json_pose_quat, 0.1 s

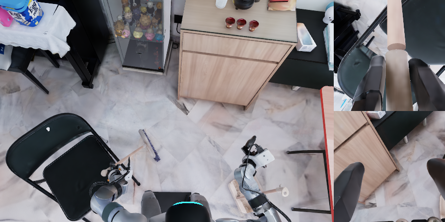R 308 -337 901, 71 -58 -40, -70 -65 -31, 68. L 252 328 671, 45 45 -77, -89 15 -44, 22. Camera 75 39 1869, 37 1 -93, 0 -100 -1
{"right": {"position": [0.308, -0.337, 0.901], "rotation": [0.093, 0.731, -0.409, 0.539], "gripper": 0.068}, "left": {"position": [0.252, 0.328, 0.671], "rotation": [0.338, -0.653, 0.678, 0.004], "gripper": 0.022}}

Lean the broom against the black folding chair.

{"right": {"gripper": 0.069}, "left": {"position": [0.254, 0.360, 0.688], "rotation": [0.389, -0.637, 0.665, 0.034], "gripper": 0.000}}
